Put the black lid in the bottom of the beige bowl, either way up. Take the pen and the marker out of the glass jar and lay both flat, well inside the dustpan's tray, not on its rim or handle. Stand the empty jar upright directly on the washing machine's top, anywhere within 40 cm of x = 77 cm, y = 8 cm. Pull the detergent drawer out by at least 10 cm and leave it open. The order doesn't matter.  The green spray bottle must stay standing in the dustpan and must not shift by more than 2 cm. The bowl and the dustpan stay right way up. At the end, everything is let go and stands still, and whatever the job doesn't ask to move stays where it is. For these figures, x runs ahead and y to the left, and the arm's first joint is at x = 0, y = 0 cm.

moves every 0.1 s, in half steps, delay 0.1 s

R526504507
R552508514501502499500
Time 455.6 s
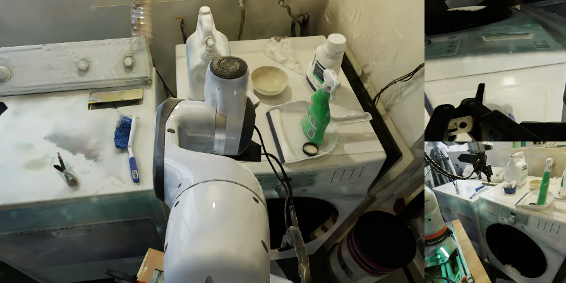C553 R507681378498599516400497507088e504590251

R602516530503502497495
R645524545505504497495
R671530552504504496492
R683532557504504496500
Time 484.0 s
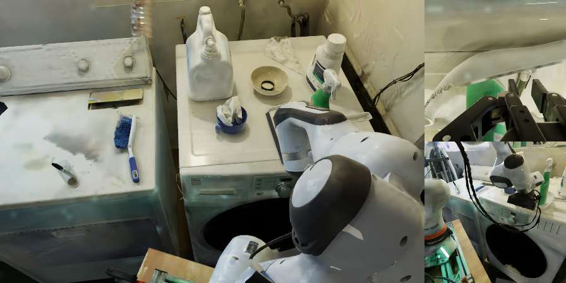C553 R577709409499577564400501498024e548593286

R478432477493504505500
R470434473489506506500
R469452469485508505500
R435468471479512511505
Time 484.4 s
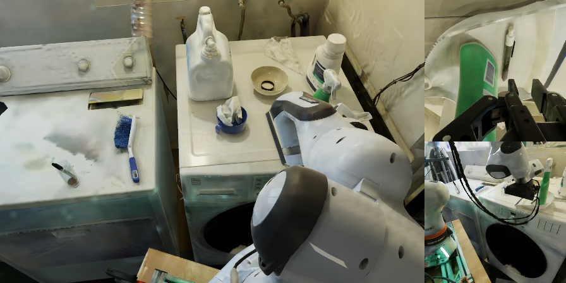C553 R572696408498578563400499499024e536587281

R433488472479512511505
R392494470474518517500
R361498469470522521500
R333498468465526527500
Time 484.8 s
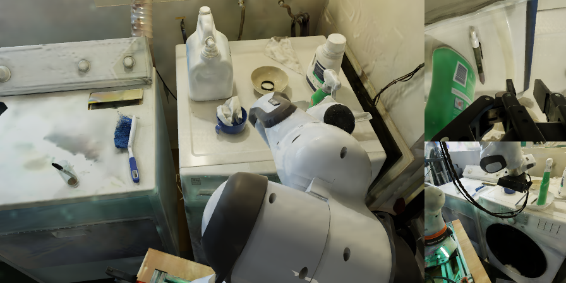C553 R557694405496585553401491506029e524584279

R317494467463530529506
R315490463463530529506
R319484462465532527508
R322482461463532526500
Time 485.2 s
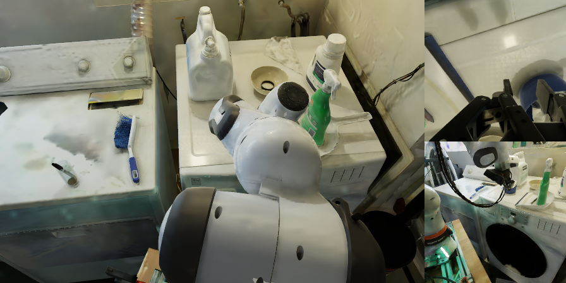C553 R526697402487592536405478521036e515584277

R325480464463532526506
R327478471463532526500
R323480476463532526507
R316480480463532529500
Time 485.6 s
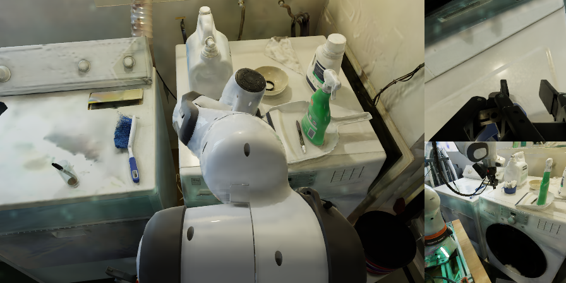C553 R497696397478595521412471538043e511583277

R312484485462532530506
R311488489461532529500
R311492492461530529506
R310494493459530528500
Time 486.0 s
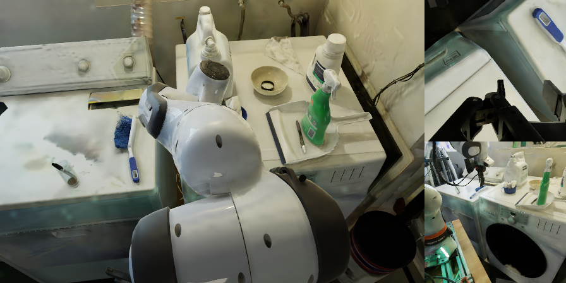C553 R472696393466594509422467553049e509583281

R309494495458530529507
R307492496458532529500
R306490498458532529506
R306490498458530529500
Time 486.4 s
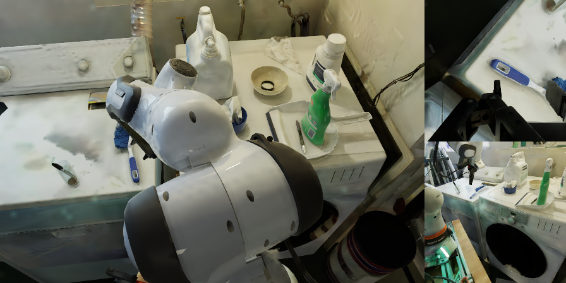C553 R442696390453588496436468570056e505584291

R304490496458530529506
R304490496458530529500
R309490500459530528507
R312490503462528528500
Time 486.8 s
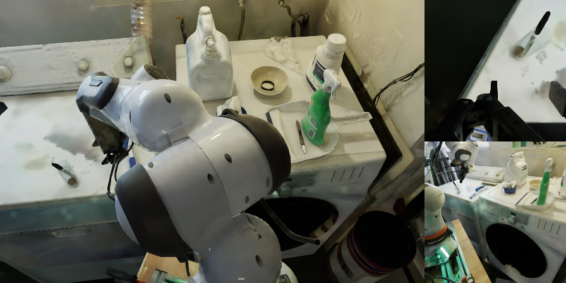C553 R409696385437576486452476584063e499587303

R350492511470524521500
R387492515475520516500
R436492520485514508500
R469488523492512503500
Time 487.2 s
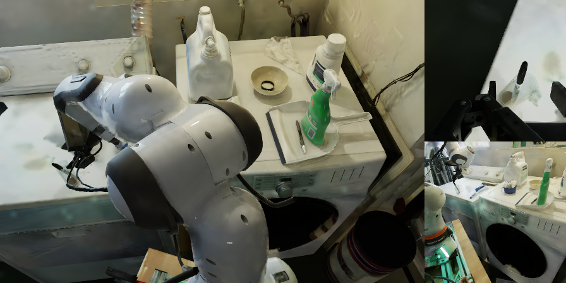C553 R390697384429568481460483590066e494591311

R488484522496508502500
R495482517499508499500
R498482514499506499500
R498484514499506499500
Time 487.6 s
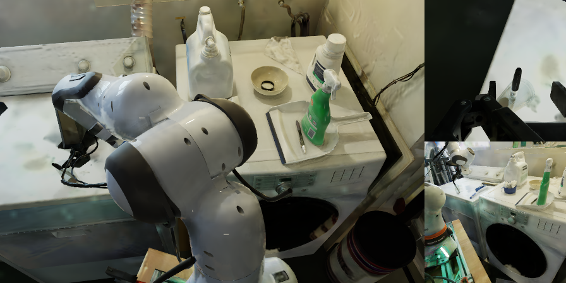C553 R388697385427566481463485592066e493592314

R499486510
R502492507
R504496501
R506500500
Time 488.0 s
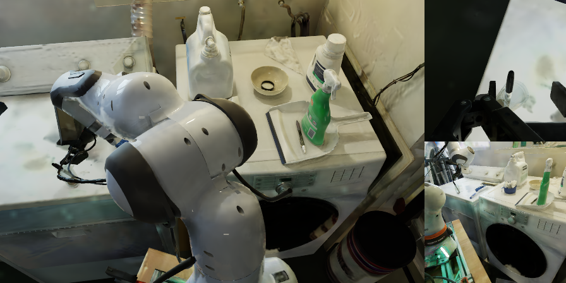C553 R387695387427566482465486593066e493592314

R505500497
R505500497
R505500497
R505500497
R504500498
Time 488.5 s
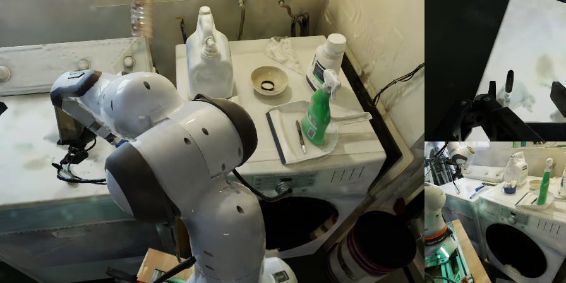C553 R387695387427566482465486592066e493592314

R504498498
R504500498
R503500497
R503500497
R501502496
R501502496
R491518492500490497491
R478534488500482494491
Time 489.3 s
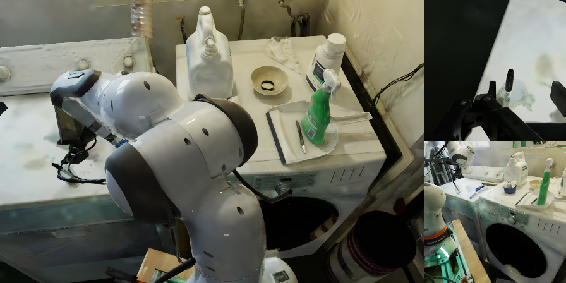C553 R388695387428567482464485592064e493593314

R460554485497474492483
R443568486494470492491
R436568494493476496492
R436564499494484500500
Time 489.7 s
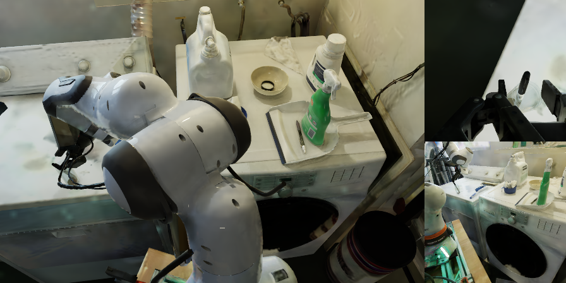C553 R385701382434571475453487587047e491594317

R449546506495492503500
R461530511496496504500
R473516516
R478508518
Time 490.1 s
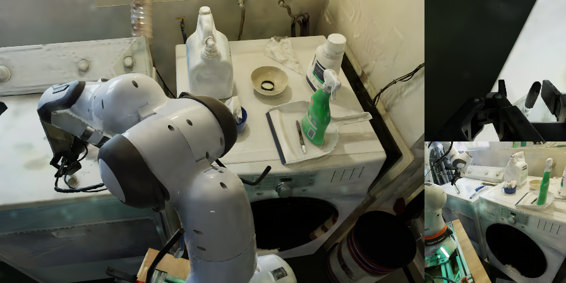C553 R380707380436571470449490586046e487598322

R481506518
R482506517
R484508515500498503460
R484508512500498503460
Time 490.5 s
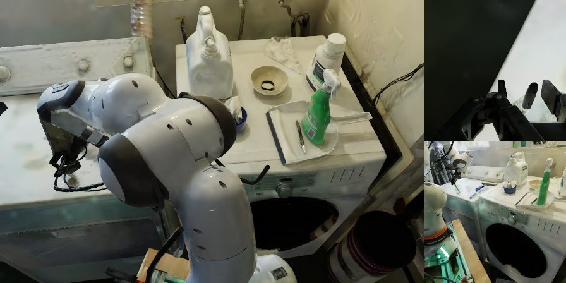C553 R379707381436571471449489585045e487599323

R485508511500498503460
R488508508500498503467
R492504503500498503477
R496500502500498503487
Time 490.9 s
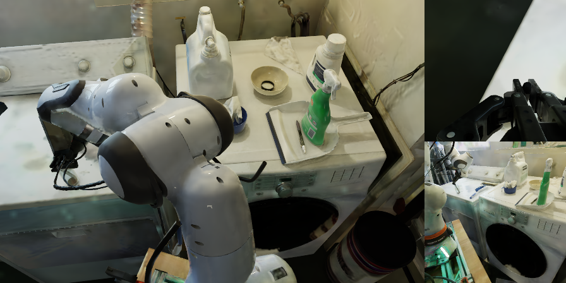C553 R378708383435570470449489586012e486600324

R500500497501498501490
R503500497501498501490
R504500496500500500490
R504500496
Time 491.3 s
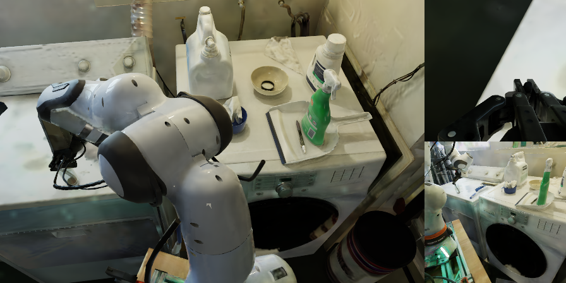C553 R377708383435570470449489585011e486601325

R504500496
R504500496
R505500497
R505500497
R504500498
R504500498
R504500498
R504500498
R504500498
R503500497
R503500497
R503500497
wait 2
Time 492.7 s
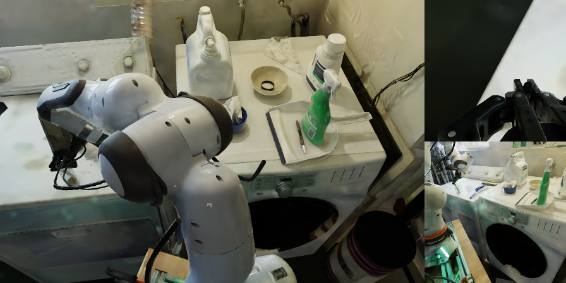C553 R377708383435570470449489585011e486601325

hold
R497480497
R493462493
R485406484
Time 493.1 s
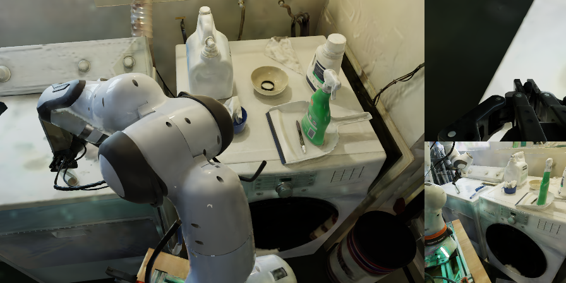C553 R377708382435570470449489585011e486599323

R476352476
R476308467
R480286466501496499490
R530302479508490491490
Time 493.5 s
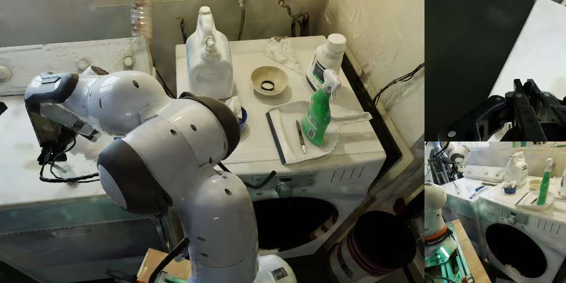C553 R374687379434569471450488586011e490594316

R578328494512482484490
R632370514517476478490
R669402530518474474490
R688424539523472472490
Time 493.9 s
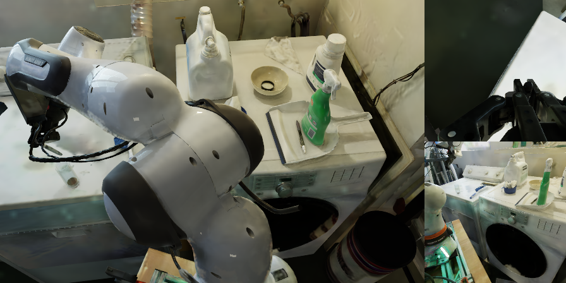C553 R389666378444577470440487579011e496588304

R690432539523468472490
R690438536524464473490
R689438535525464472490
R690444536527462473490
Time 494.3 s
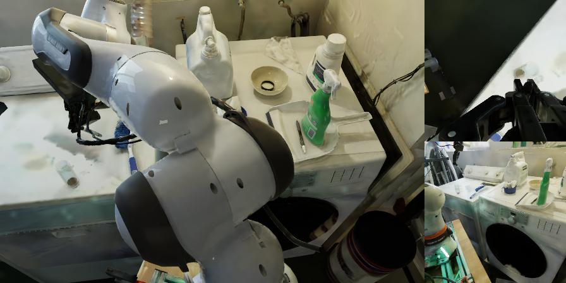C553 R418659383460588473428488568011e502585296

R693448536527462473490
R695454538527462473490
R696458536525462472490
R699466536525462472490
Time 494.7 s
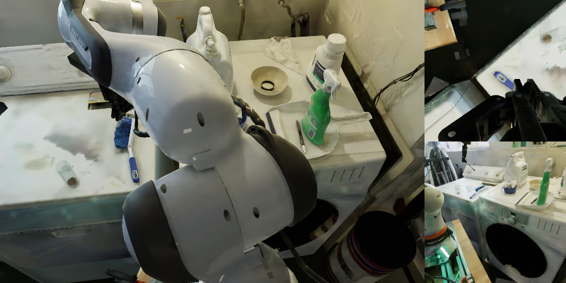C553 R447654389477595480416491553011e506584290

R700476534527462470490
R701490533527462470490
R701500530527462470490
R699516533527462470490
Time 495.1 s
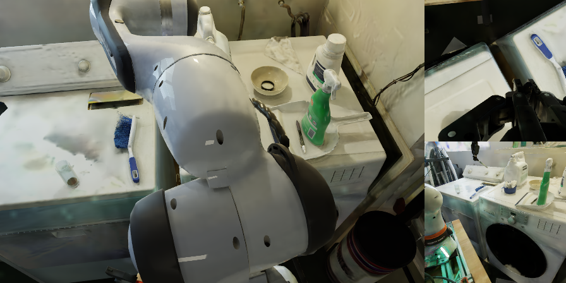C553 R477653394494599489407499538011e508583284

R696528536528462472490
R693544536528464472490
R689554535527464473490
R686566532525464472490
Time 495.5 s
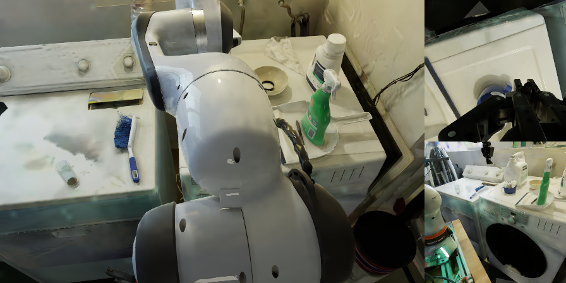C553 R506660399509600502403508523011e510583279

R680572533525464472490
R673582532525464472490
R670588532524464473490
R665594532523466475490
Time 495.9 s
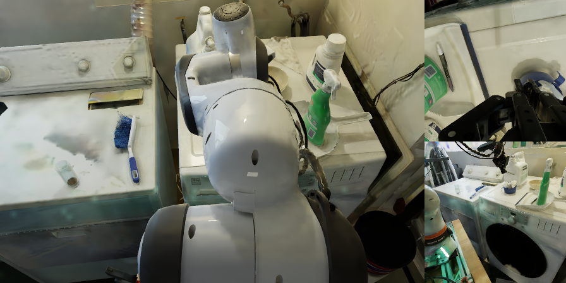C553 R533674404520597516402519510011e512583277

R660600534523466475490
R655606540520468475490
R650610543517470475490
R630614544513476479490
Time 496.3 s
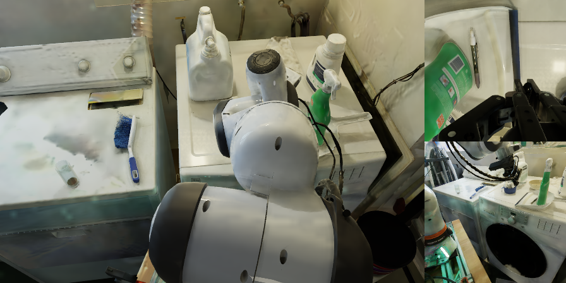C553 R553688405526592529404527501011e514584281

R613614545509482484490
R586602545505486488490
R568588544502490491490
R550556543501494493490
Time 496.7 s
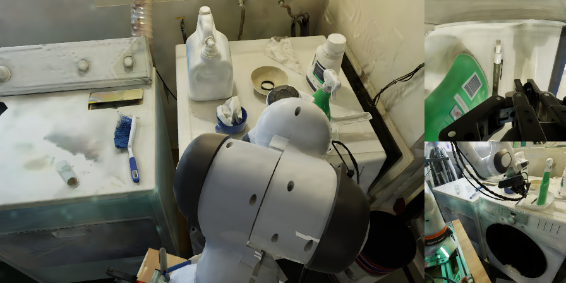C553 R567706406529589535406533494011e518585295

R539530543503498494490
R532508539503498494490
R526504531
R523502529
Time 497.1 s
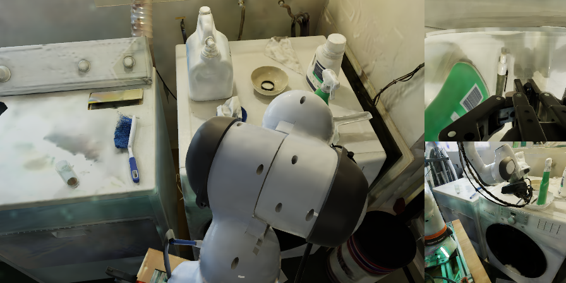C553 R570711408529589536406533493011e520586302

R521502527
R521502527
R521502527
R521502524
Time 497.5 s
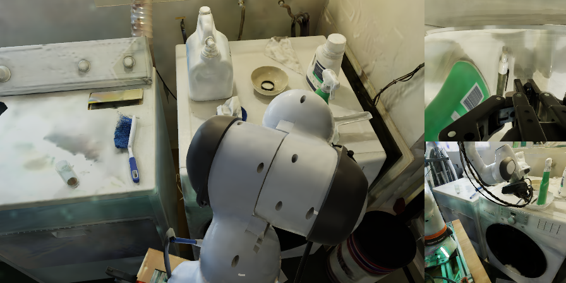C553 R571711409529588536406534493011e521587303

R515500519
R509500511
R503498505
hold
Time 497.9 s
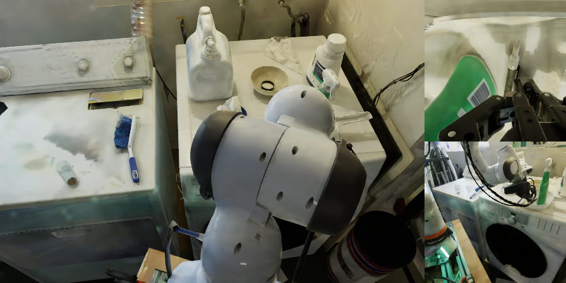C553 R573712412531588536407535493011e522588306

R496496496
R496496496
R496496496
R497496495
R496496496
R496496496
R497496495
R497496495
R497496495
R497498495
R497498495
R498498496
hold
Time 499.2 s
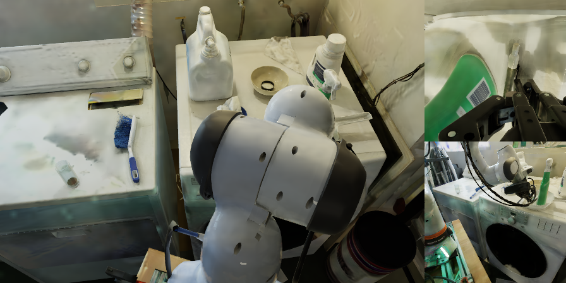C553 R572712412530588537407535492011e522588306

hold
hold
hold
hold
R500500500500500500514
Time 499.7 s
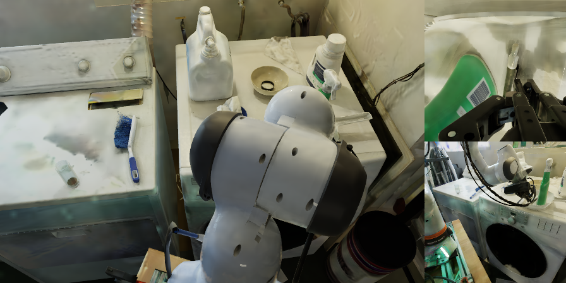C553 R572712412530588537407535493011e521587305

R500500500500500500514
R500500500500500500514
R500500500500500500505
hold
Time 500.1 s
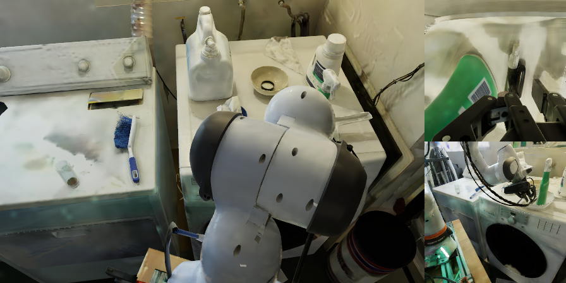C553 R573711412530588537407535493025e521587305

hold
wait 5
R497476497
R493452496
R467410489497498500500
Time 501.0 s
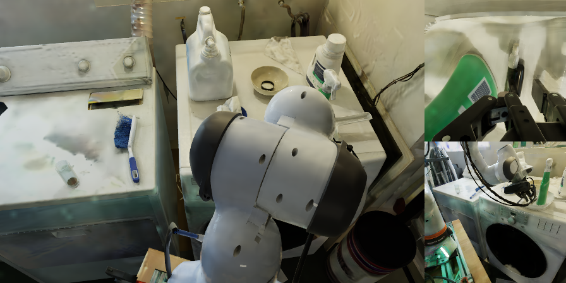C553 R573710412531588537407535494025e520587302

R441376482497494500500
R385394472495484503500
R342424463493476505500
R312466458489472506508
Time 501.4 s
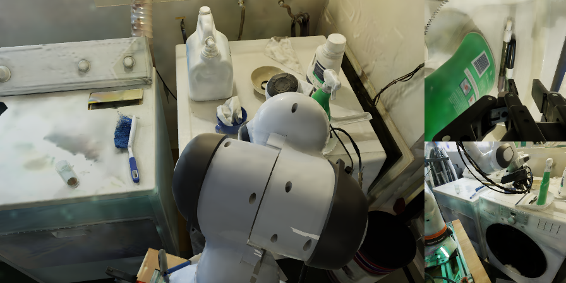C553 R560695411529589537407535489025e516584291

R302494457488470508508
R304506461488468508510
R308508465488468508500
R310506466489468506507
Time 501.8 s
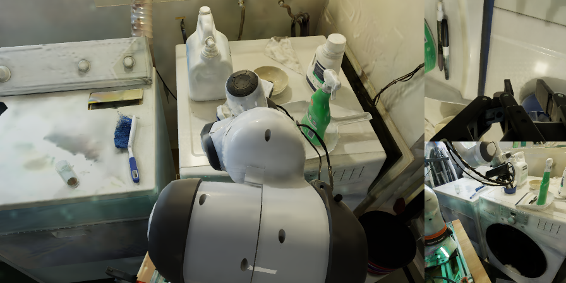C553 R530695406520592535408530473037e513583280

R310504469489468506500
R311504471489470506508
R312504473489470506500
R310506475489470506507
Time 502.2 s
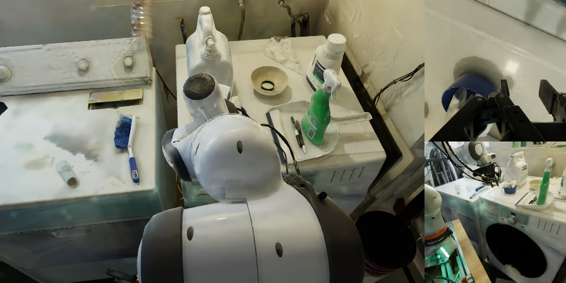C553 R500697401512594532413526458045e511583277

R309504479488472508500
R307504485488472508507
R303506489488472508500
R299512494486472509508
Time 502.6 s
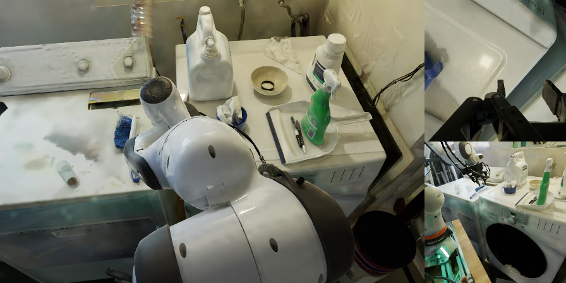C553 R475697395505595529419522445051e510583278

R296516497486472509500
R293518497485474508507
R292520499485474508500
R287520497484474509507
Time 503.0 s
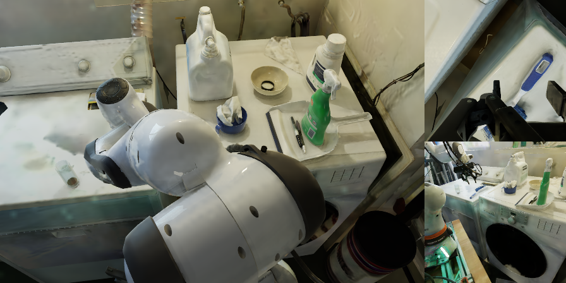C553 R443698391498597525430516431060e504584286

R285520498484474509500
R283522496482474511507
R282522498482474511500
R285522498482474511507
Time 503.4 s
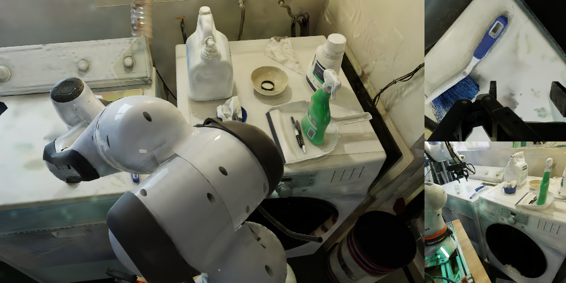C553 R418699387492598520439511421066e498586297

R289522499482476508500
R326522502485480508500
R362520510488484505500
R415518517492490503500
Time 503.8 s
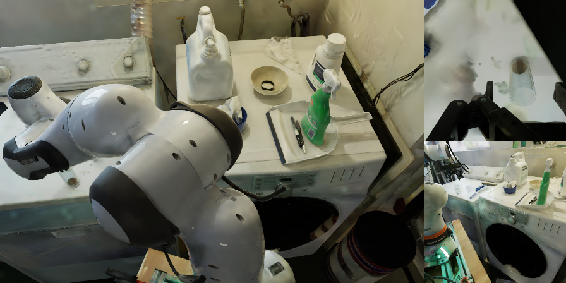C553 R389701383486598511449503414072e488592309

R450512523495494503500
R473508521
R482506517
R487504515
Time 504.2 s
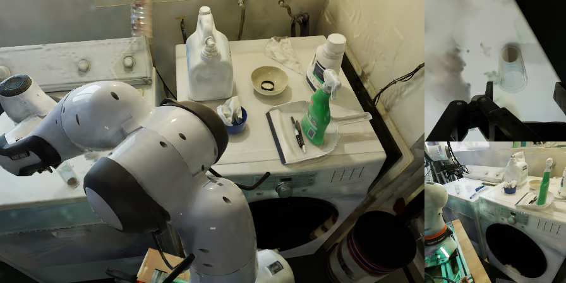C553 R385702384485598510450501413072e485595313

R488504513
R489506512
R492506509
R495504506
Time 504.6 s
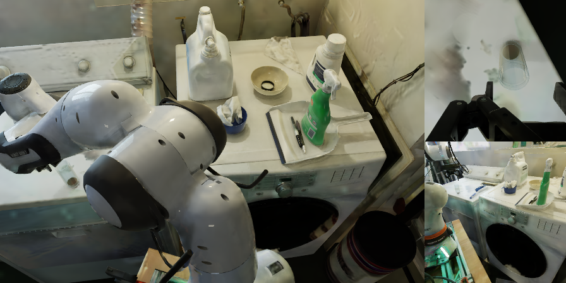C553 R383702386485598509451500413072e484595314

R497502503
hold
hold
R503498497
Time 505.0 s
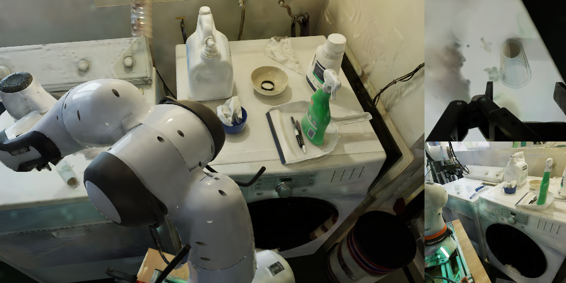C553 R383702386485598508452500412072e484596316

R503498497
R504498498
R504498498
R504498498
R504498498
R504498498
R504498498
R504498498
R504498498
R504498498
R504498498
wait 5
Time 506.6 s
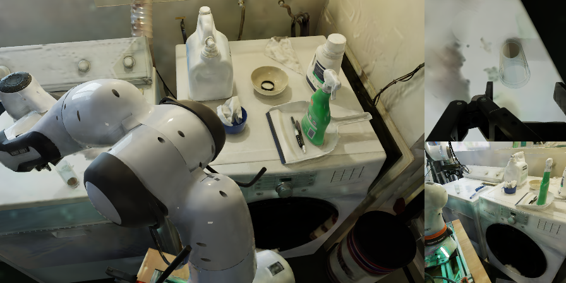C553 R383702386485598508452500412072e484596315

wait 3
R497522503
R495544506
R490568508
R482586514
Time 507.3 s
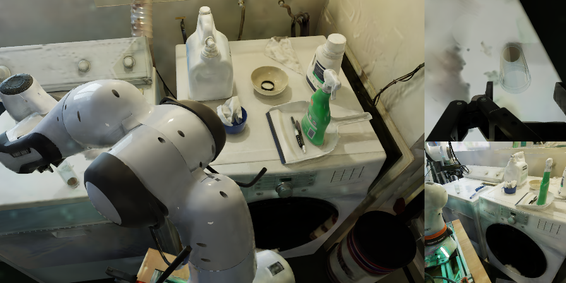C553 R385705385486599508452501412072e483597316

R475590513
R471586514
R471564511
R472544510
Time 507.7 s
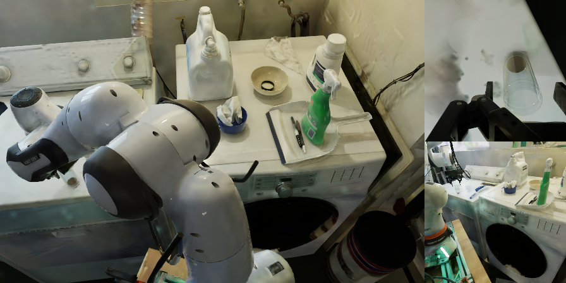C553 R384716386486599508453500412072e481599320

R474526509
R475514510
R475510510
R477510511
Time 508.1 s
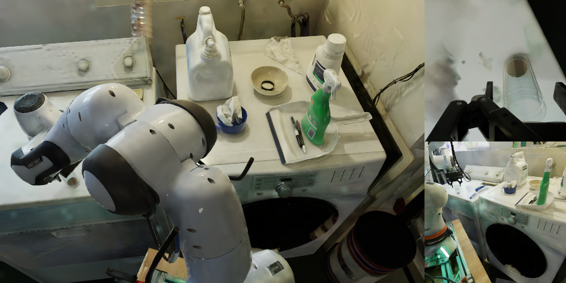C553 R384718386486599508453500412072e480601321

R477510511501504501460
R478510510501502501460
R483508507501502501460
R490506505499500501460
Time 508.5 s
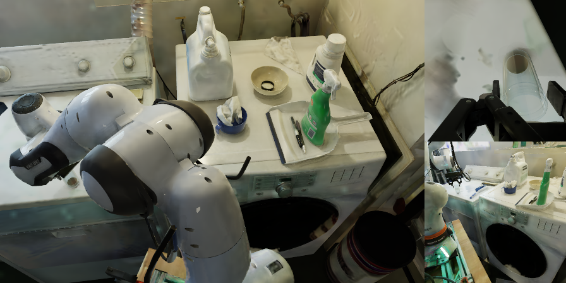C553 R382719387486599509452501413054e479602322

R497502503499500501460
R501502501500500500460
R504502498499500499460
R504502498499500499460
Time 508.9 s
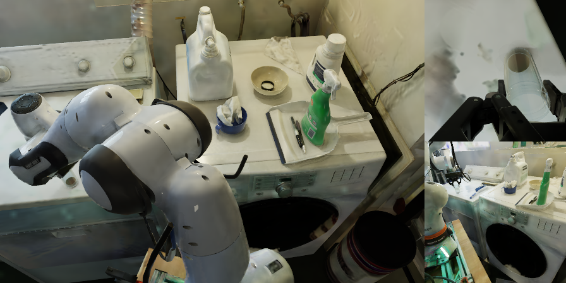C553 R380719388485598509451501413047e478603323

R504502498
R504502498
R504502498
R505502497
R505502497
R504502498
R504502498
R504502498
R504502498
R503502497
R503502497
R503502497
R501478499
R500454497
R504406498
